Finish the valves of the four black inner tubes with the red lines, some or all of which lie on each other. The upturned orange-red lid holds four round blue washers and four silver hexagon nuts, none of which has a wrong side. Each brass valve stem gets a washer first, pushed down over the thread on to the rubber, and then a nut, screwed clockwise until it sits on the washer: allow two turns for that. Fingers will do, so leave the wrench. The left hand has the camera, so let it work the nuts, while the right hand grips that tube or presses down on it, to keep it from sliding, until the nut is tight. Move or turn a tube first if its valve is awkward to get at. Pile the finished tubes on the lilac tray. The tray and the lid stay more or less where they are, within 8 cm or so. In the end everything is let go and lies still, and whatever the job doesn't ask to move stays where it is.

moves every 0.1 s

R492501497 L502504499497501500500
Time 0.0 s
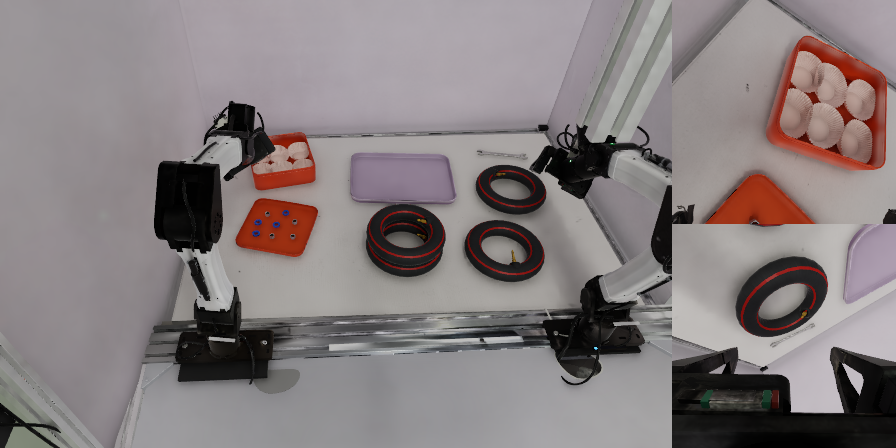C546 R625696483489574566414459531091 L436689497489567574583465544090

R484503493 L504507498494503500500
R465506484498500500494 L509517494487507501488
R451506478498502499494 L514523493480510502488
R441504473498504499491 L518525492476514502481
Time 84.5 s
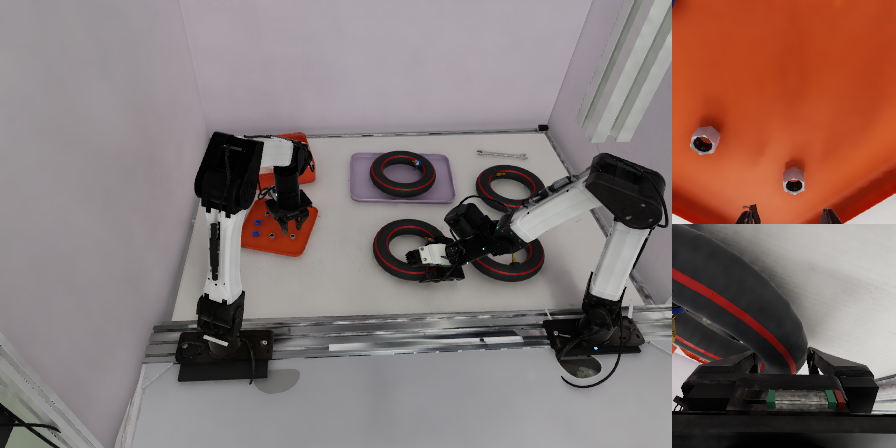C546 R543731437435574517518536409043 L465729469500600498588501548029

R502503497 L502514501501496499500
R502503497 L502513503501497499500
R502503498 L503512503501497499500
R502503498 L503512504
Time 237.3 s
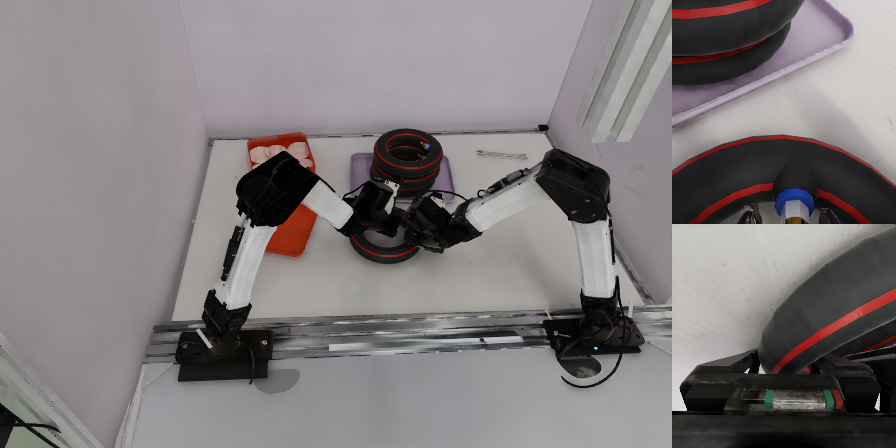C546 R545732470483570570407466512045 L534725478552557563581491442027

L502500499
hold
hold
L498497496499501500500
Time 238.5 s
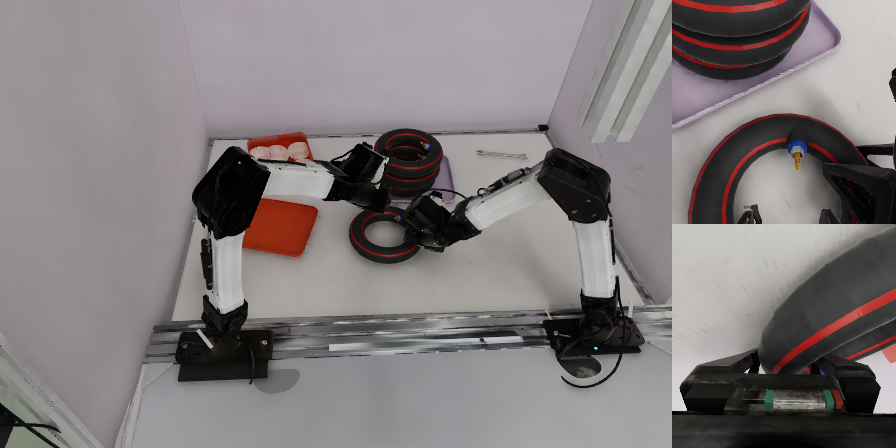C546 R545732470484571569407467513045 L523703471548568556582489443027

R500433500 L414498508486501514500
R497422502503500504490 L422499504487504513500
R491413506505501508490 L431498501488506511500
R485407509507501512490 L444498499489507509500
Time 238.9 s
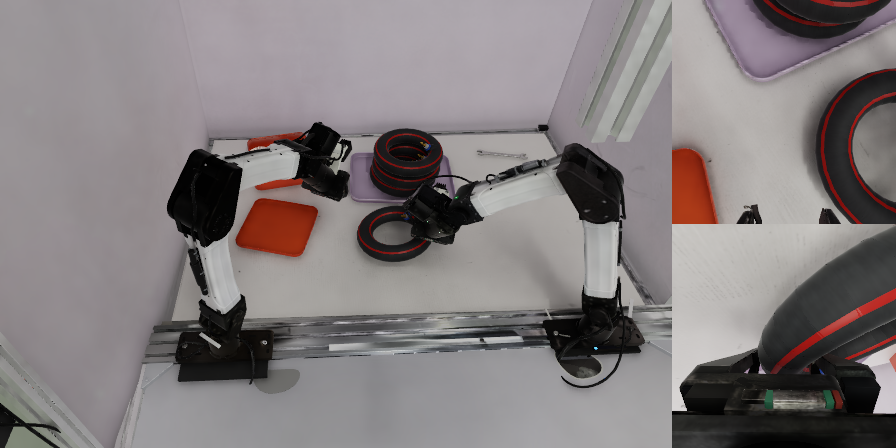C546 R550723467493577563403480513045 L494700476536580548586491449027

R482403512509501515490 L455495500491507507500
R483409511509502515490 L471494500494507505500
R485416510509502515490 L481494499496507503500
R486427510509502515490 L491495498498506502500
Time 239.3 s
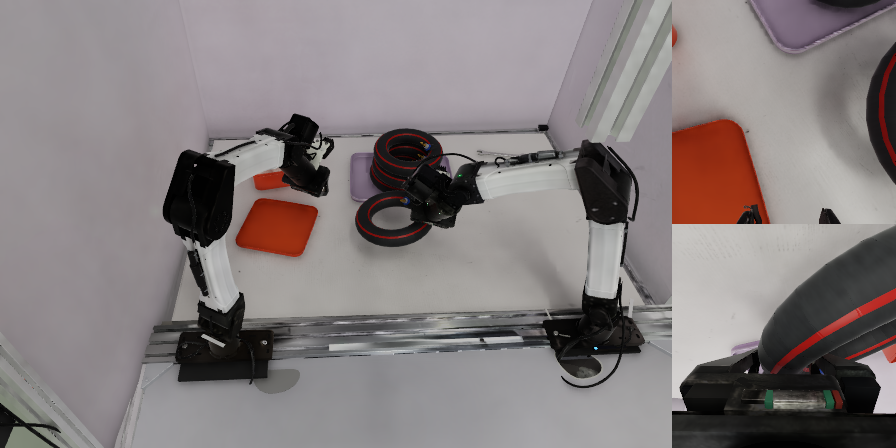C546 R549711467493578562403481513045 L484700476533585542585492448027

R486434509510502516490 L496495500499505501500
R486439509510502517490 L499494502500504500500
R484440510511502518490 L500494503501503500500
R481439512511502519490 L500493504
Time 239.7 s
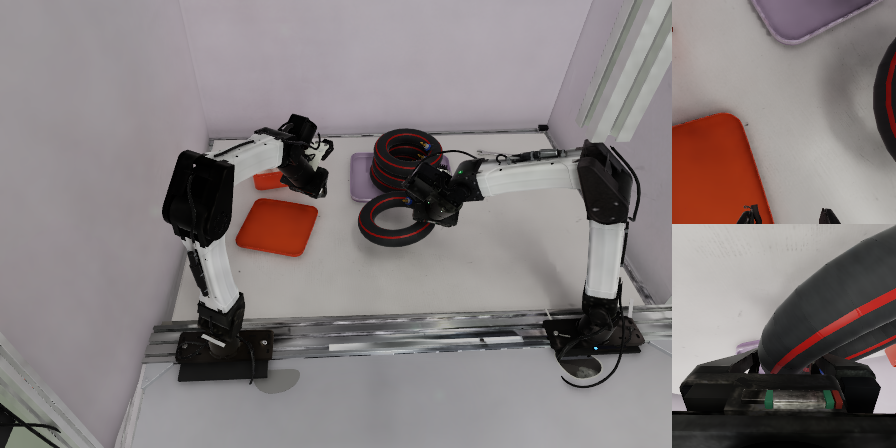C546 R550711467496579561402485513045 L483700475534585540584492446027

R480438512512502520490 L500493505
R480438513512502520490 L500494505
R480440512512502520490 L499497503
R481443512511502519490
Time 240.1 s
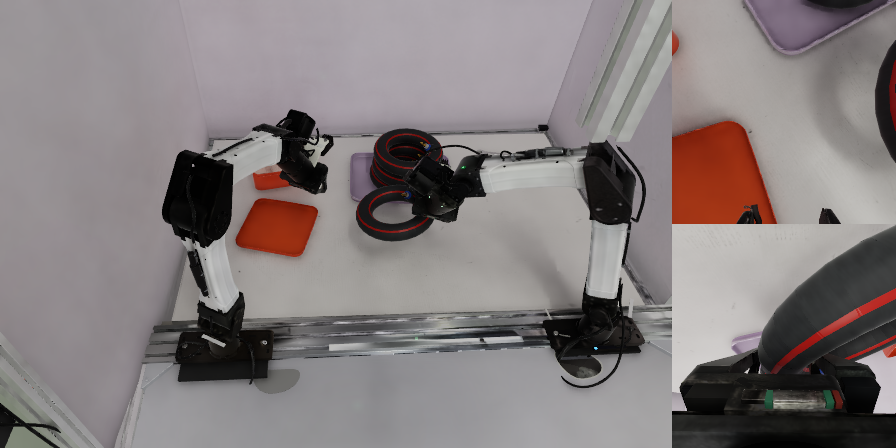C546 R548705468491577563403479513045 L483698476535584541583493445027

R485455510510502516490 L500504499
R491473508507502510490 L500503499
R496491505504502505490 L500503500
R499502503 L500503500
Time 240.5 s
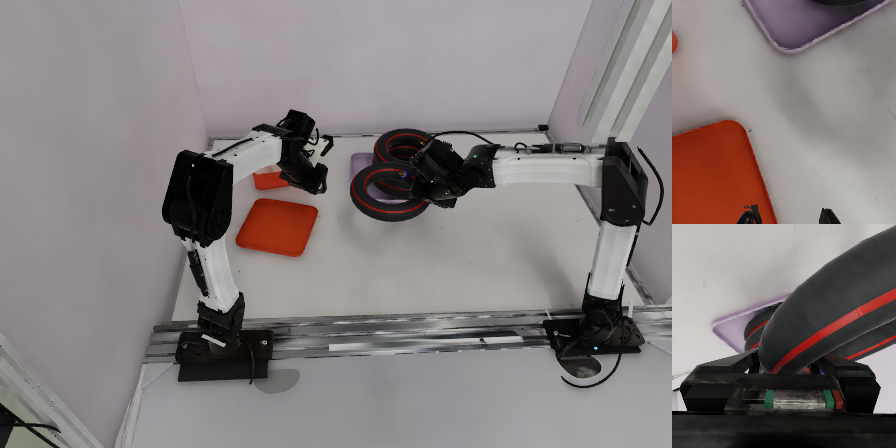C546 R545694470483570569407466512045 L483698476535584541583493444027

R500505502 L500503500
R501506501 L500503500
R501506500 L500503500
R501507499 L500503500
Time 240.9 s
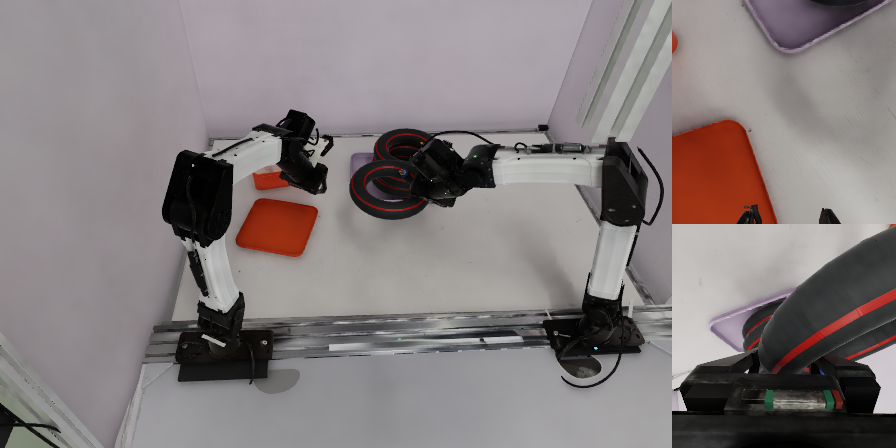C546 R545694470483569570407465512045 L483698476535584541583493444027

R501507499 L500503500
R501507499 L500503500
R501507499 L500502500
R501507499 L500502500
R501507499 L500502500
R501507499
R501505499
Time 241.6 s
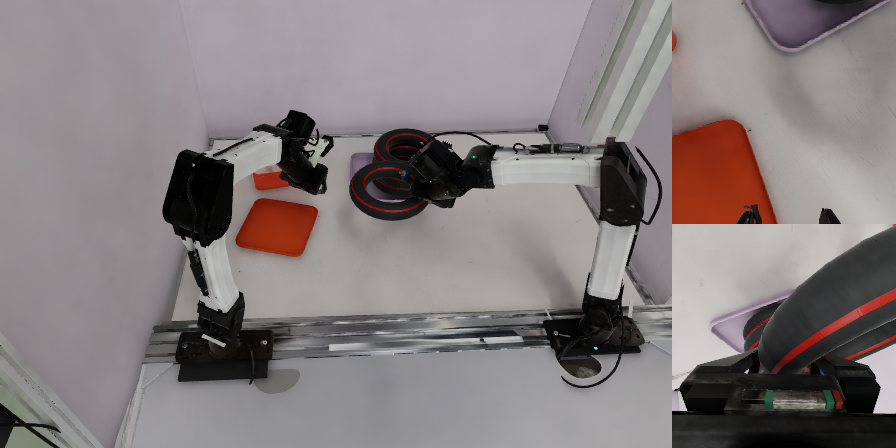C546 R545695470483570570407466512045 L483698476535585540583493444027

R502504499
R502502500
R501501500
hold
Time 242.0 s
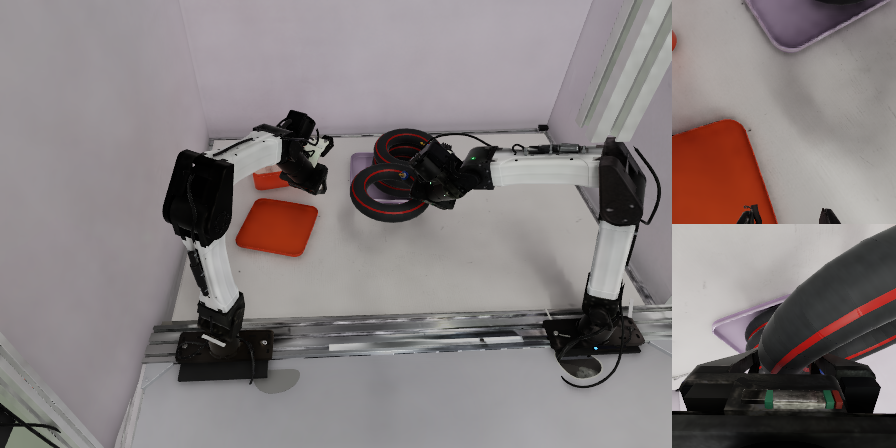C546 R545696470484570569407467513045 L483698476535585540583493444027

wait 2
R503497508
R505495517
R511491538
R516487558
R517481574500499501490
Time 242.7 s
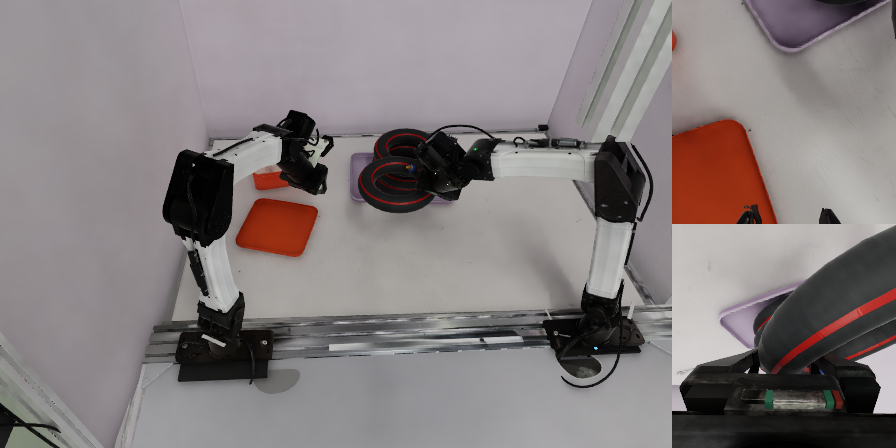C546 R550696478489571569406469517045 L483698476535585540583493444027

R514475579501497503490
R511473578501495503490
R511476575500493502490
R512478574499492502490
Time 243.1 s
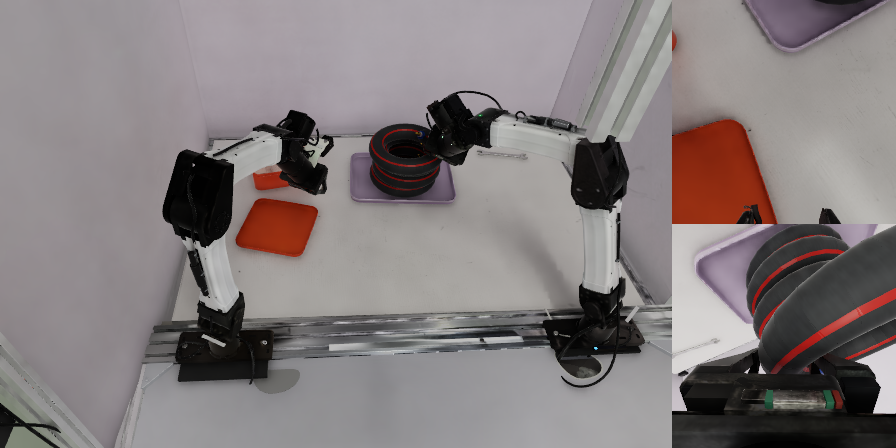C546 R558691505491570571408467521045 L483698476535585540583493444027

R514481573499492501490
R511494559498492500490
R508506544498492500490
R500517520497491500490
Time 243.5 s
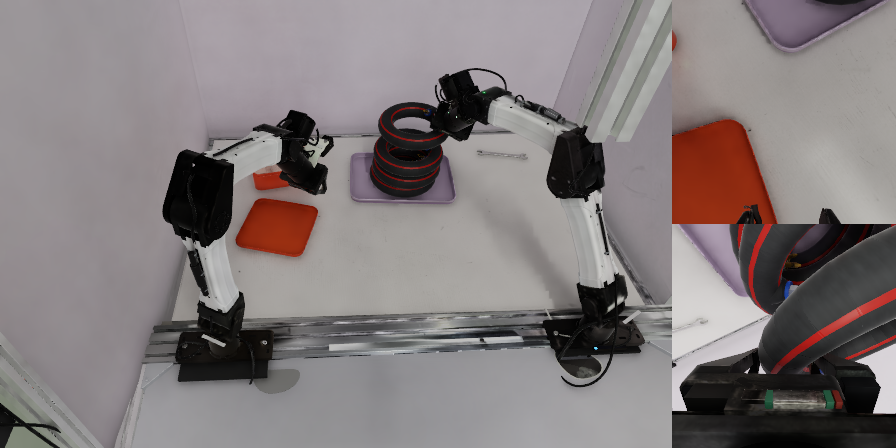C546 R566690529492570571408467522045 L483698476535585540583493444027

R494520506497491500490
R490511500500492502490
R489506500501493503490
R489499501502494504490
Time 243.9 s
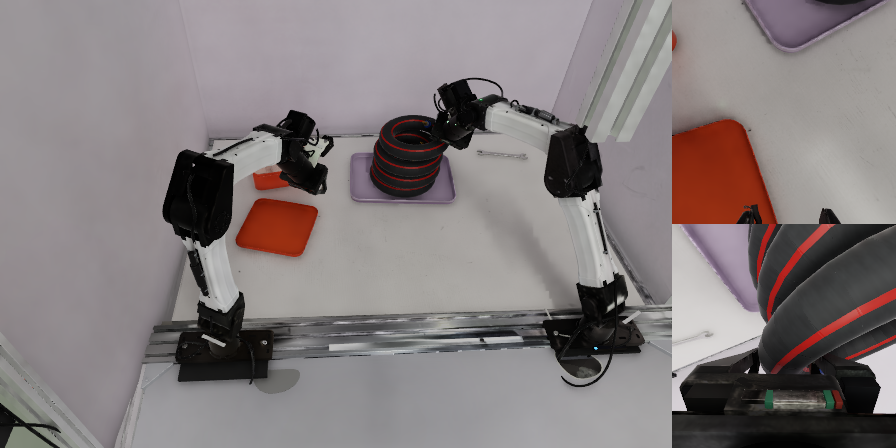C546 R567698529492573568407470521045 L483698476535585540583493444027

R489490502503495504490
R489490501503495504490
R490490501503495504490
R491490501503495503490
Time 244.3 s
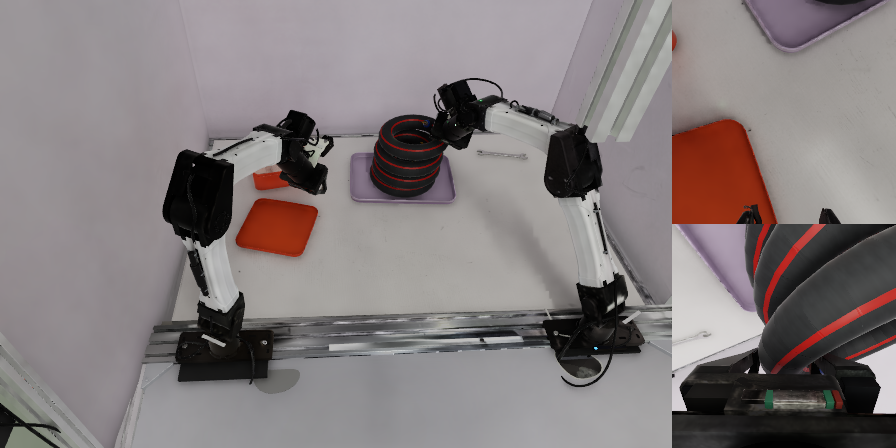C546 R567698529491573568407469521045 L483698476535585540583493444027

R491490501502495503490
R492489500502495503490
R494490501502497503490
R496490501502498502490
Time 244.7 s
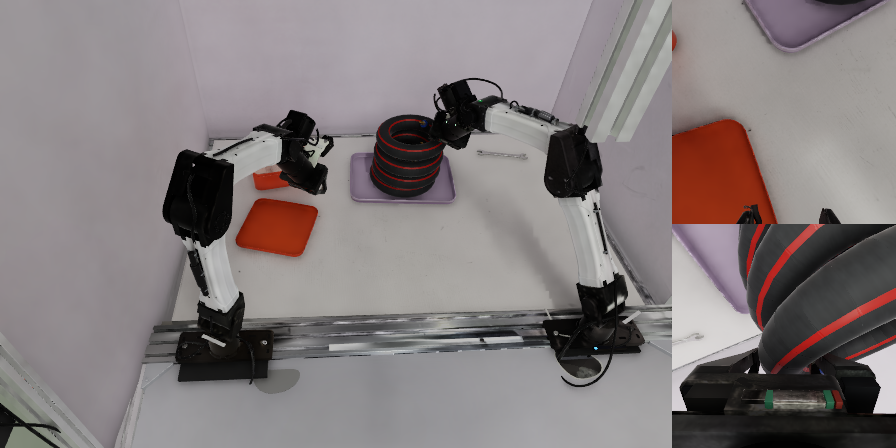C546 R565698529487572568407468517045 L483698476535585540583493444027

R498491501
R500492500
R500492500
R500492500
R500492500
R501492501
R501492501
R501493501
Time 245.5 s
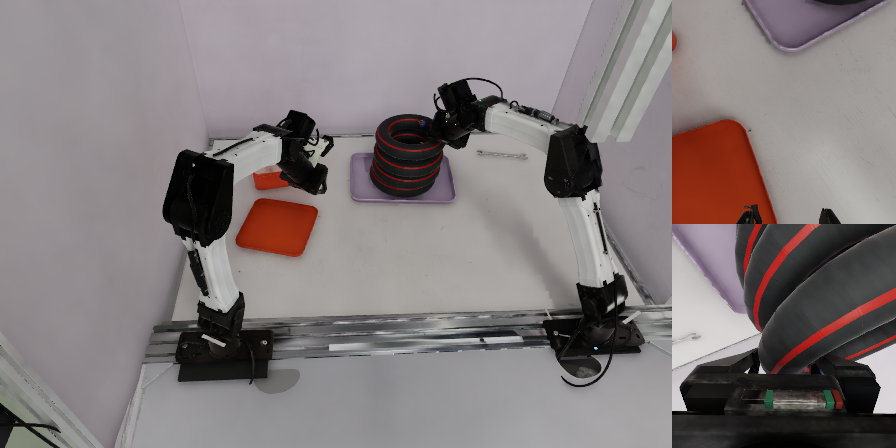C546 R564697529487572568407467516045 L483698476535585540583493444027

R500493500
R501494500
R501495500
R501496500
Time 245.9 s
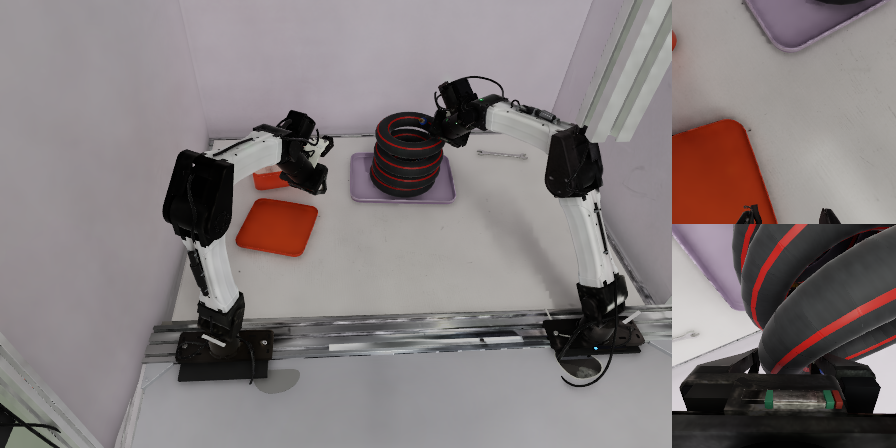C546 R564696530486572569407467516045 L483698476535585540583493444027

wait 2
R502503499
R502503499
R501506498
R500510497
R500515496
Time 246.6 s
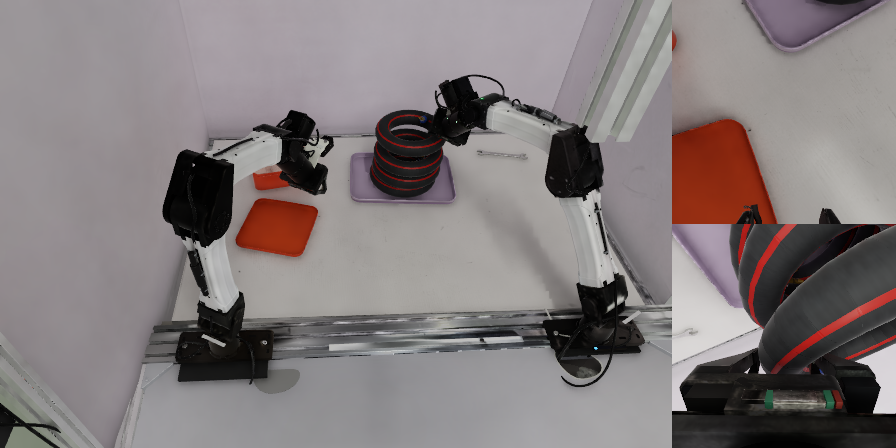C546 R564695530486571569407466516045 L483698476535585540583493444027

R501520496
R500521497
R499520498
R498515500
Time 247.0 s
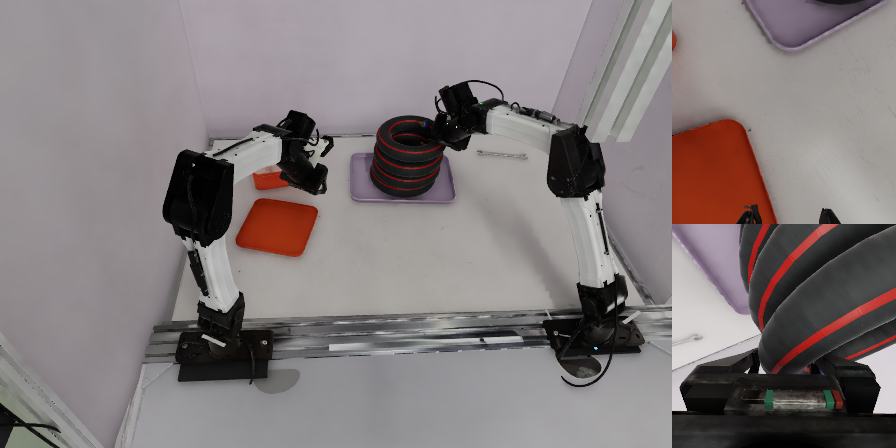C546 R565699529487572569407467516045 L483698476535585540583493444027

R498512500
R498510499500500501520
R498510499500500500520
R499511498499500500517
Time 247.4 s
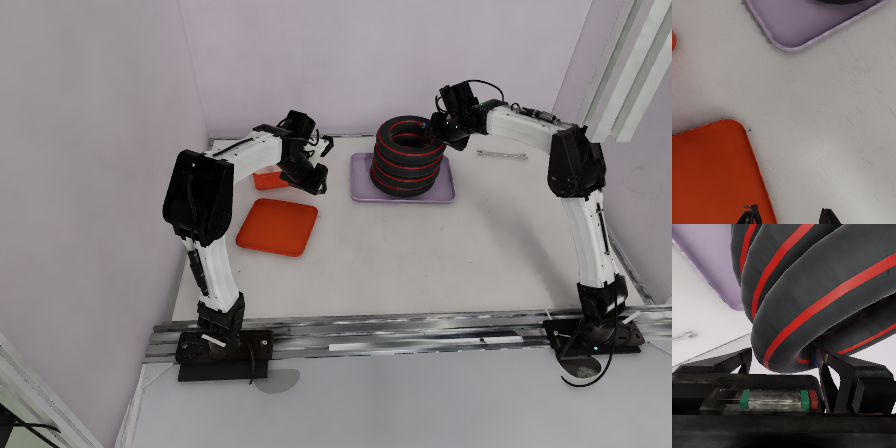C546 R564696530485569571408465515063 L483698476535585540583493444027

R500516496497500499500
R501522495496500498500
R501520495496500497500
R500514497497500498500
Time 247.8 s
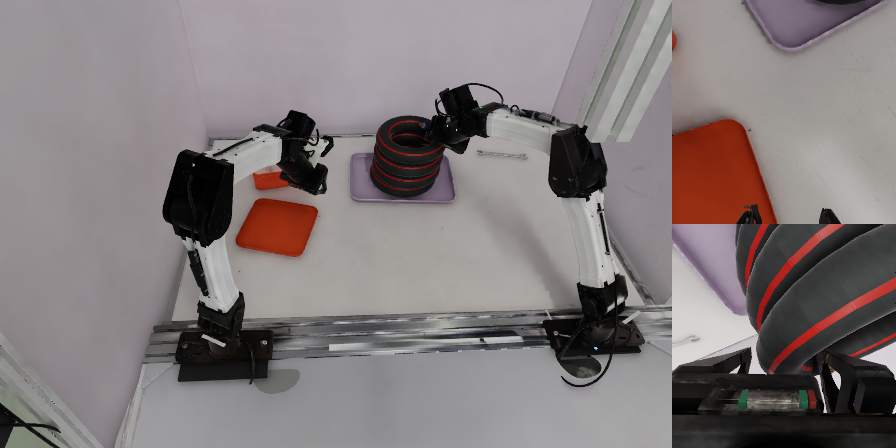C546 R565699529486570570407465515064 L483699476535585540583493444027

R500503499
R501497500
R501483500
R501470500
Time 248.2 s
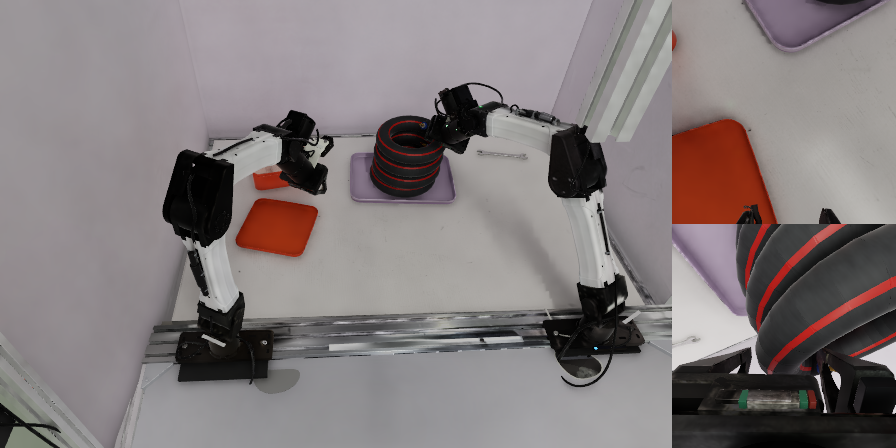C546 R564699528486570570407466516064 L483699476535585540583493444027

R502457495
R504457488
R508470477495500497500
R510473469495500497500
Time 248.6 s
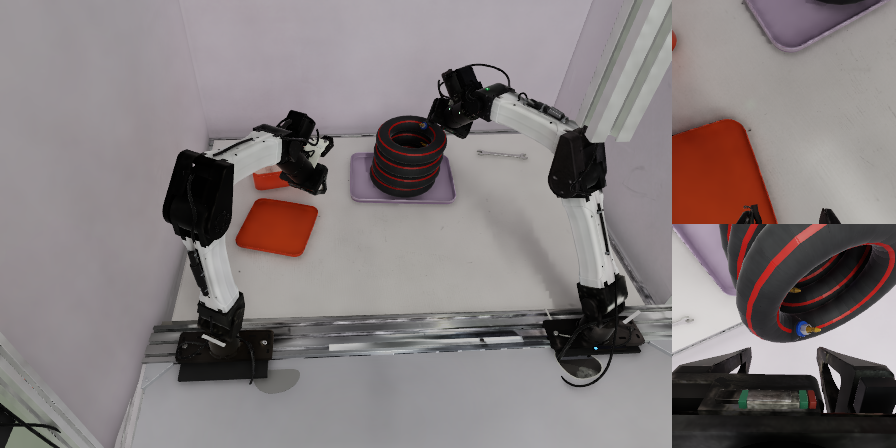C546 R564685527485569570408465515064 L483699476535585540583493444027

R510475471497500498500
R510475477
R509486485
R507499491497501497500
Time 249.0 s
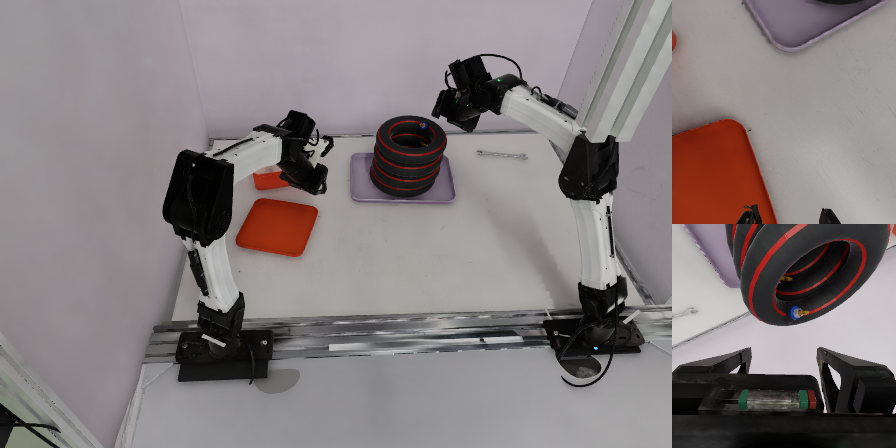C546 R565676522484568572408463514064 L483699476535585540583493444027

R506508494496501497500
R505509495496501497500
R504507496497501497500
R504507496497500497500
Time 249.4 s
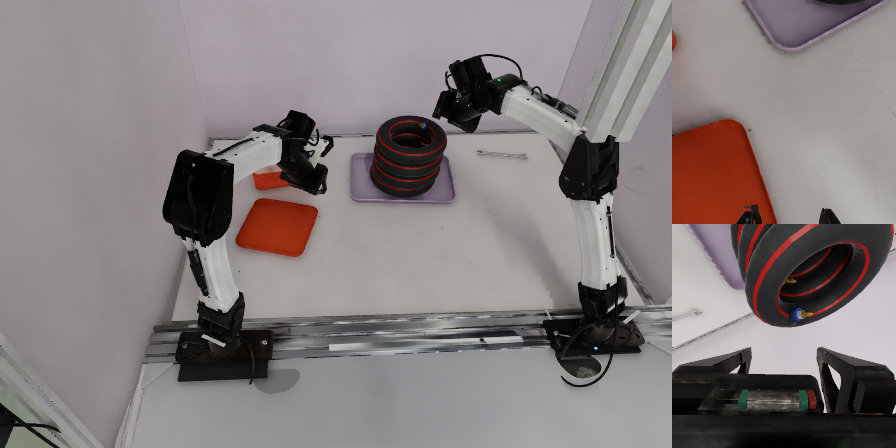C546 R566677521485569571408465515064 L483699476535585540583493444027

R503506497497500498500
R502504498
R501503499
hold
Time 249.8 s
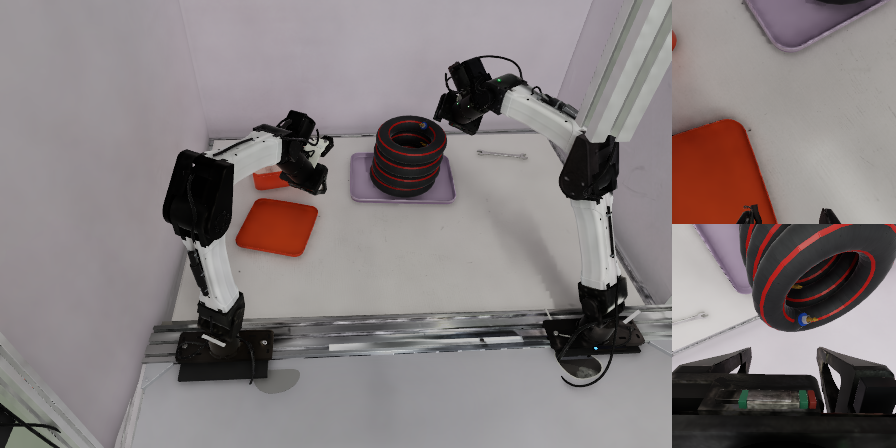C546 R566678520486571569407467516064 L483699476535585540583493444027

hold
hold
hold
hold
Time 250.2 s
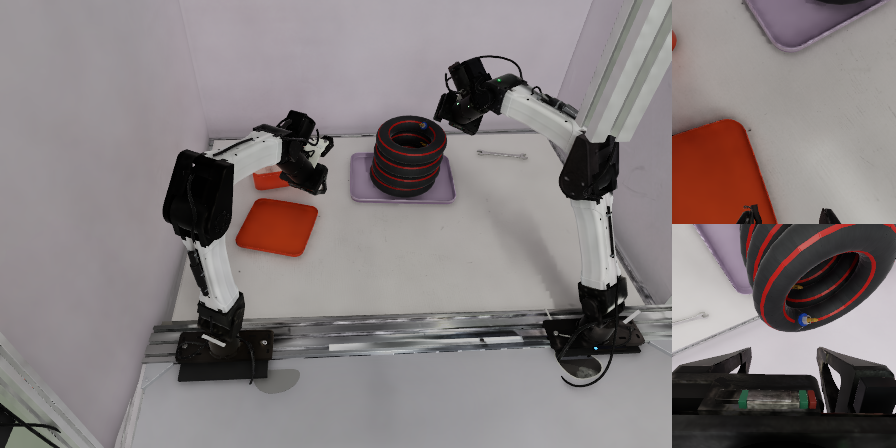C546 R566678520486571569407467516064 L483699476535585540583493444027

hold
hold
hold
hold
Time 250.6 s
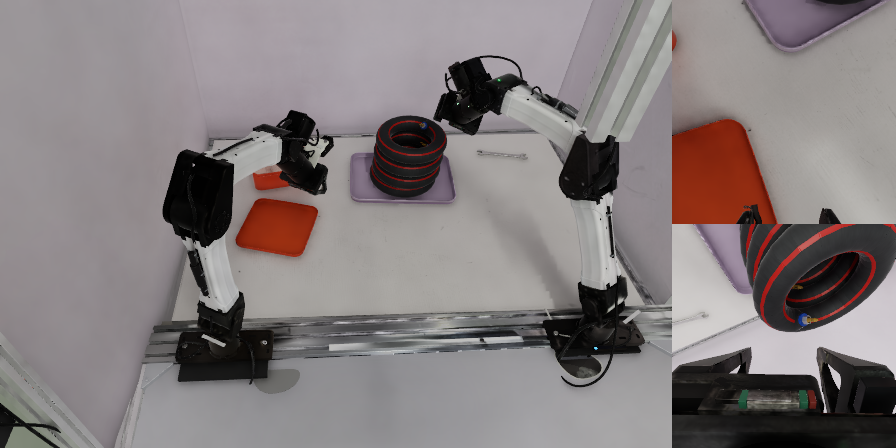C546 R566678520486571569407467516064 L483699476535585540583493445027

hold
hold
hold
hold
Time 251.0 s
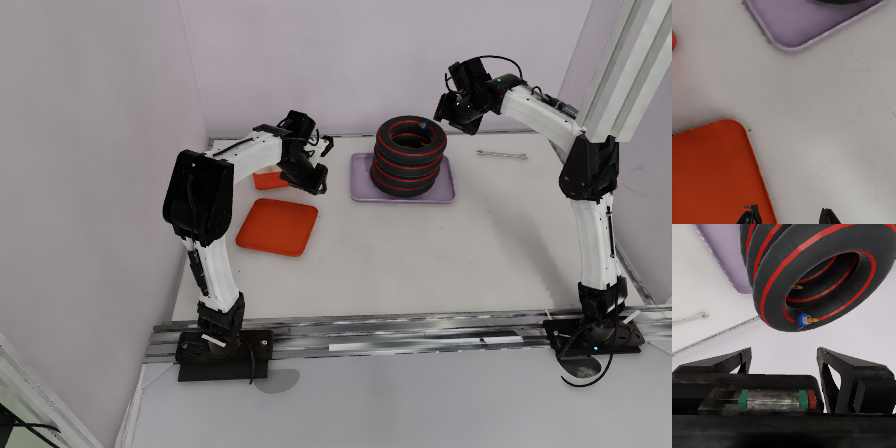C546 R566678520486571569407467516064 L483699476535585540583493445027

hold
hold
hold
hold
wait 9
done
